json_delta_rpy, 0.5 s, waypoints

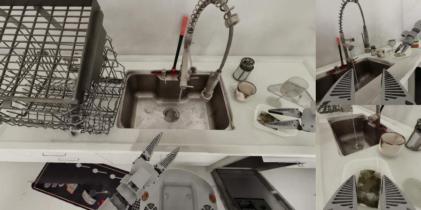R 494 -404 272, 36 62 -70, 87 -50 1, 74. L 337 102 358, 78 -61 -13, -63 -76 -16, 79. Camera 171 135 931, 51 2 -86, 2 -100 -1

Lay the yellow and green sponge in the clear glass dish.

{"right": {"position": {"x": -1.0, "y": -1.5, "z": 68.8}, "rotation": {"roll": -0.1, "pitch": 0.3, "yaw": -0.2}}, "left": {"position": {"x": 0.0, "y": -0.1, "z": 0.3}, "rotation": {"roll": -0.1, "pitch": -0.1, "yaw": 0.0}, "grip": 0.67}}
